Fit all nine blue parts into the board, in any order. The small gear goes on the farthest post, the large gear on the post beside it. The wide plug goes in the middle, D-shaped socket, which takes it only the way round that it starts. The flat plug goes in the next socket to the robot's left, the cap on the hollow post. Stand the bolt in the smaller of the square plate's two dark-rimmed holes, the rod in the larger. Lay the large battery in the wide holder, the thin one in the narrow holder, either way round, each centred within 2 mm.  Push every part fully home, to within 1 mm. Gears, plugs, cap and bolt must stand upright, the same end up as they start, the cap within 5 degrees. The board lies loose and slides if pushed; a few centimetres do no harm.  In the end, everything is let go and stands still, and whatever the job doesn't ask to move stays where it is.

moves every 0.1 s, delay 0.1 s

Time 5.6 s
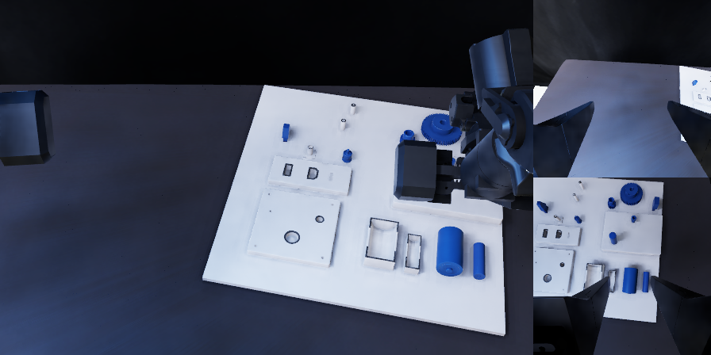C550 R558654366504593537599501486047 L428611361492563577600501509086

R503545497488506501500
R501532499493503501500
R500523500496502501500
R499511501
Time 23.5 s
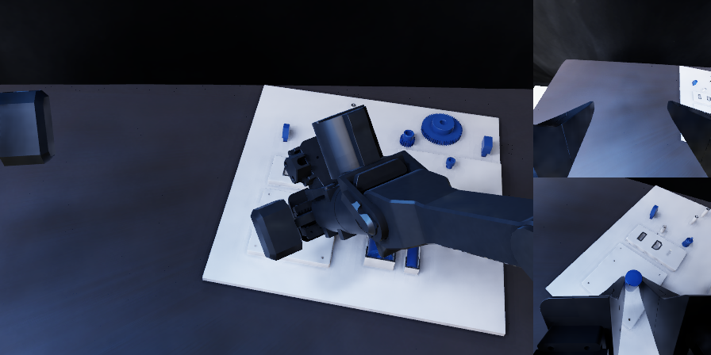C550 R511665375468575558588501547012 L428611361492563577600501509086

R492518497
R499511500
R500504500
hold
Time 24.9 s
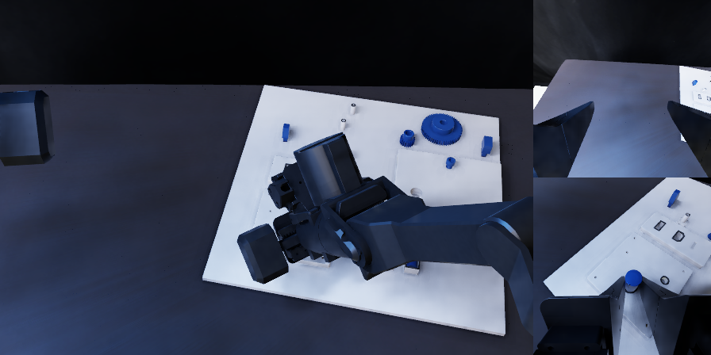C550 R507673373467575557587500550012 L428611361492563577600501509086

hold
R500504500
R500506501
R500505500
hold
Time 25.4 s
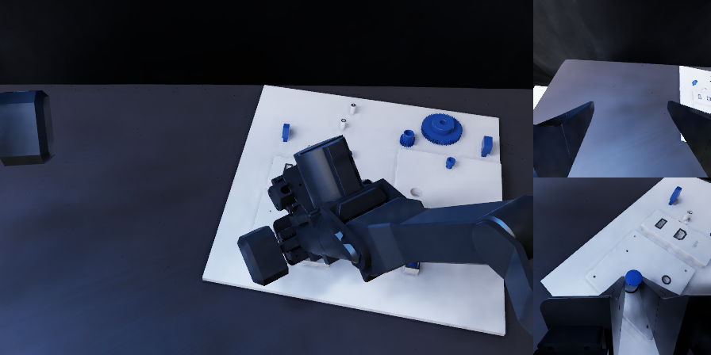C550 R507674373467575557587501550012 L428611361492563577600501509086

hold
hold
R500500500500500500516
R500498500500500500516
R500489500500500500515
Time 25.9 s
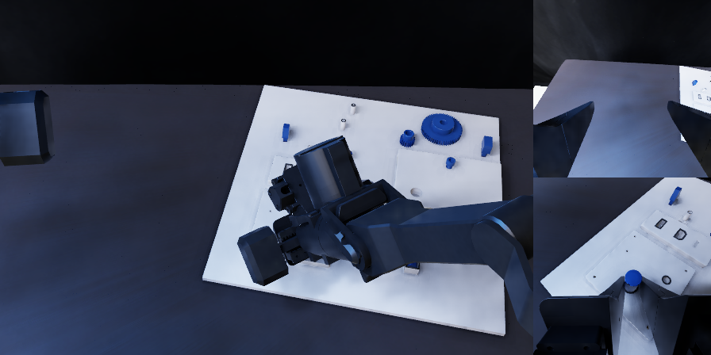C550 R507674373467575557587501550022 L428611361492563577600501509086

R500481499
R506469502501502500500
R511462505501503500500
R530470515500507500500
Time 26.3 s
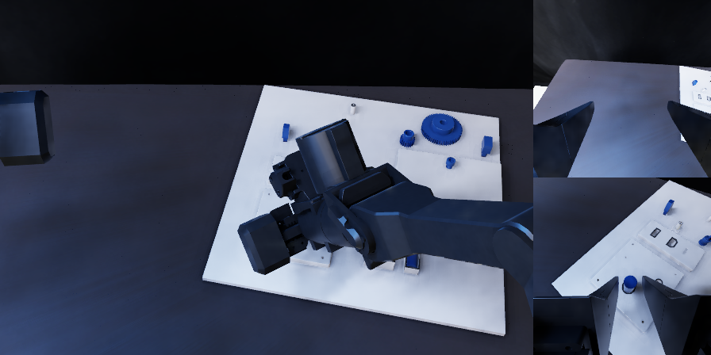C550 R508666374467575558587500549027 L428611361492563577600501509086

R546483523499510500500
R555494527499514500500
R554497527499515500500
R554499527499515500500
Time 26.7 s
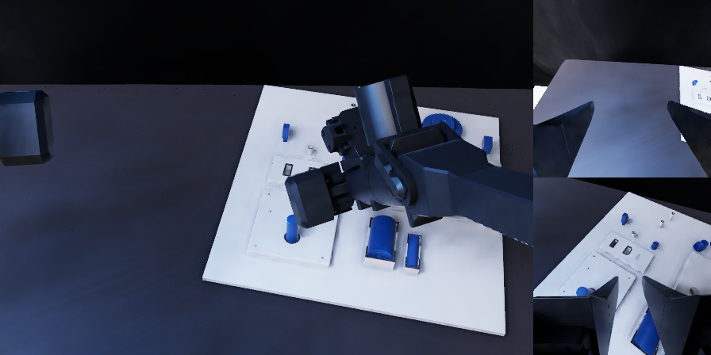C550 R526660383477576561594501535027 L428611361492563577600501509086

R555499527499516500500
R555498527499516500500
R554498527499516500500
R551502525499514500500
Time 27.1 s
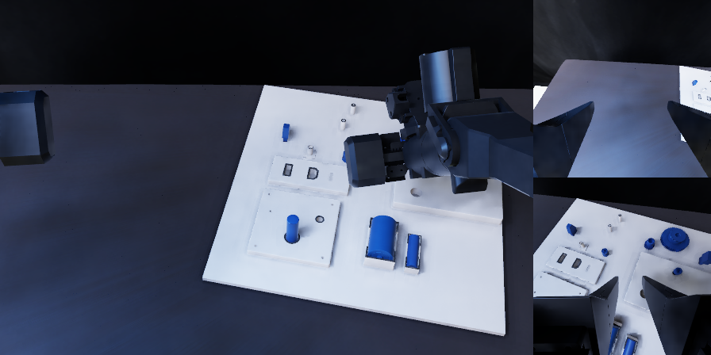C550 R547660394490577563599501514027 L428611361492563577600501509086

R548506523499512499500
R537514518499509499500
R526520513500506500500
R512520507500503500500
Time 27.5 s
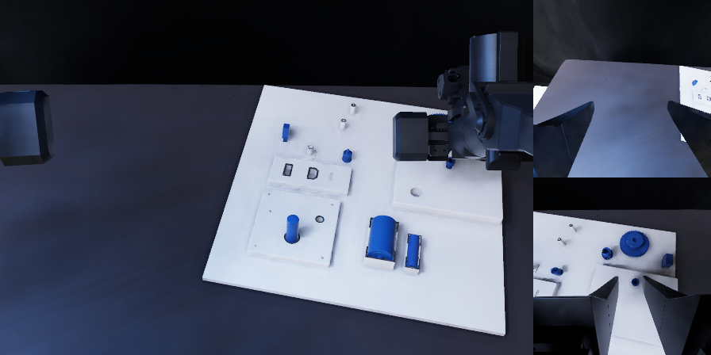C550 R565665403502578563600500497027 L428611361492563577600501509086

R505516503
R501509501
R501502500
hold
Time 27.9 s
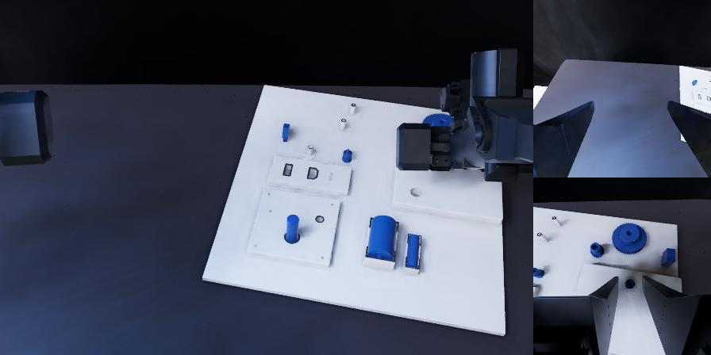C550 R566670404502578562600500496027 L428611361492563577600501509086

hold
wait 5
R500505500500501500500
R499510501
R499513500
